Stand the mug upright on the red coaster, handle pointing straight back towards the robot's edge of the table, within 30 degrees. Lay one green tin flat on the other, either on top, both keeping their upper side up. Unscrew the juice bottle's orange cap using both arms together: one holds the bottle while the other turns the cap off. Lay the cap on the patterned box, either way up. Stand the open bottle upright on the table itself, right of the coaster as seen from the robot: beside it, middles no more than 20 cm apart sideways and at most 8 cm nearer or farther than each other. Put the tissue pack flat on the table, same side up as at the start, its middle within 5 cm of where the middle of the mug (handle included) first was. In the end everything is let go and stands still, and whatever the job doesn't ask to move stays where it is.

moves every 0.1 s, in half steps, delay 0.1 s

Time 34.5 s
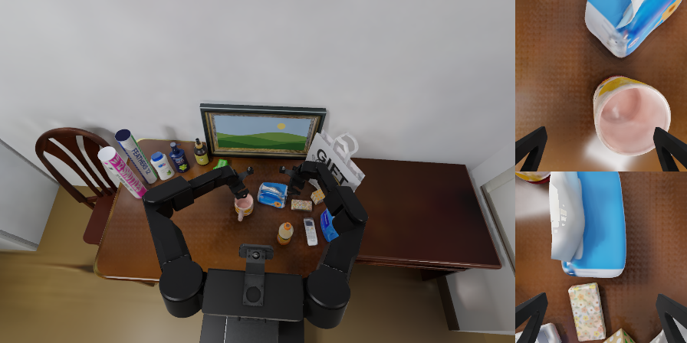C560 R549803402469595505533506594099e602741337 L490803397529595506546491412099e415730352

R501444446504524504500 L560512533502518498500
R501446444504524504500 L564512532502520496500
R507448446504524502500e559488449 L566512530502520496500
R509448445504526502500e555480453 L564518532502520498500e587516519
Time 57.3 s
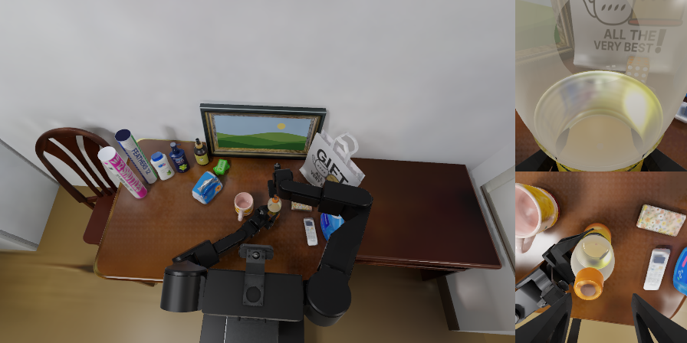C560 R528777374498600498599502512054e595718347 L529816378570518569570501429052e429791309

R501492510 L506516504500496500490
R496494508 L506520504
R494498502 L508522502498496502490
R494498502e490470505 L508522502
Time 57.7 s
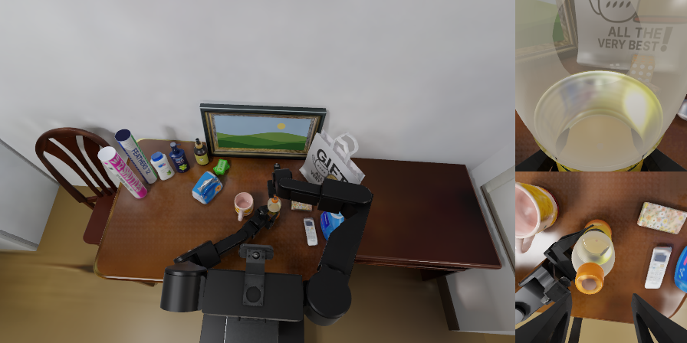C560 R529777375500600499599500512054e593714348 L529818379568517571572501431052e430791309

R494498502e490464505 L510514499
R503492510506498496500 L508510500
R500498504 L508506500
L508504500
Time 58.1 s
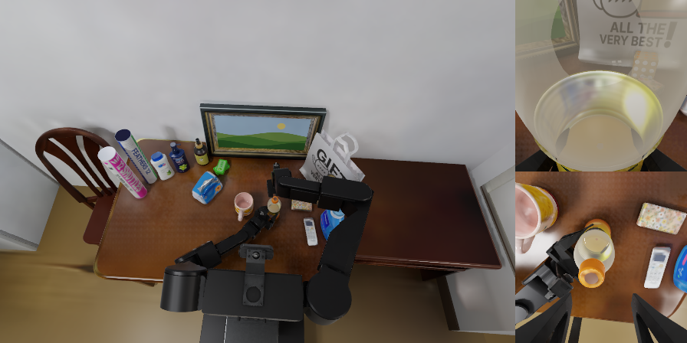C560 R529776376501600499599499512054e592711348 L529819379567518572573501431052e431792308

L508504500
R500502496 L508504500
L508502500
L506502500
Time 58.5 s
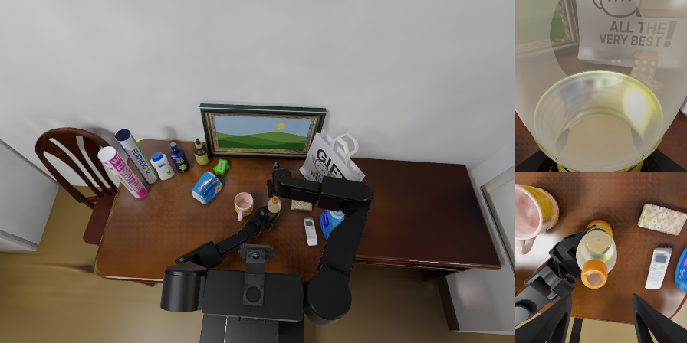C560 R529776376500600500599500512054e592711348 L529820379567518572573501431052e432792308

hold
hold
hold
hold
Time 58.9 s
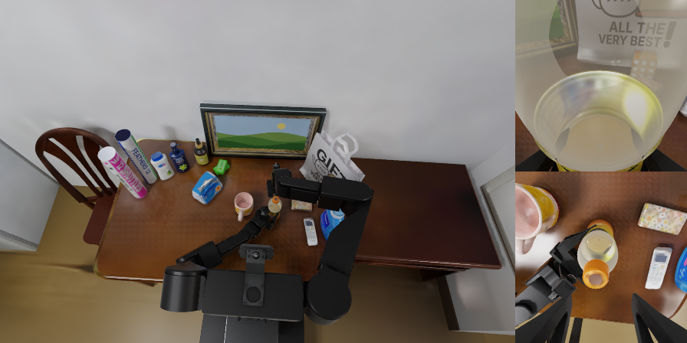C560 R529776376500600500599500512054e592711348 L530820379568518572573501431051e432792308

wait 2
R494506500
R488514499
R486526495
R492534494
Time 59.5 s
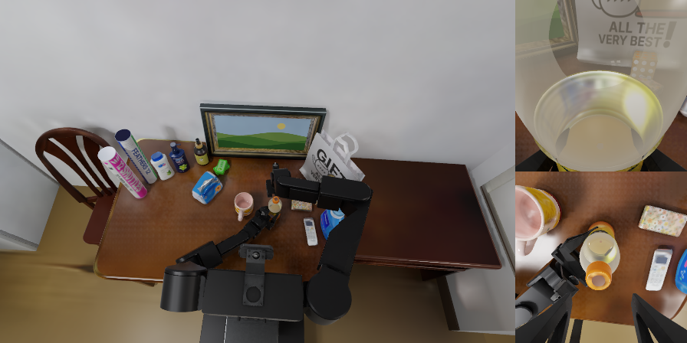C560 R527776376500600501599500512054e591711349 L530820379568518572573501431051e432792308

R500550494e494522502
R502558496e494526502
R502548498
R500540498
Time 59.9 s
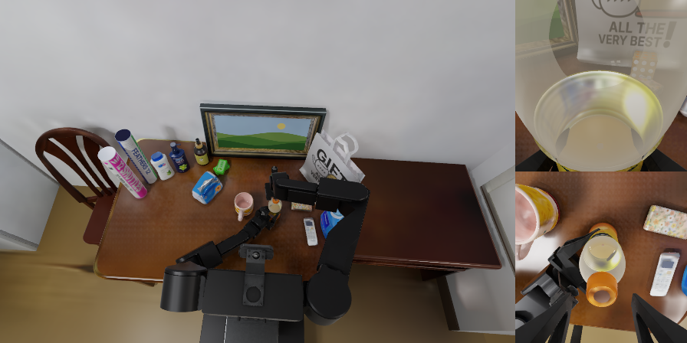C560 R527784375500600500599500512054e590714349 L530820379568518572573501431051e432792308

R500526498
R500518498
R498512498
R498512498
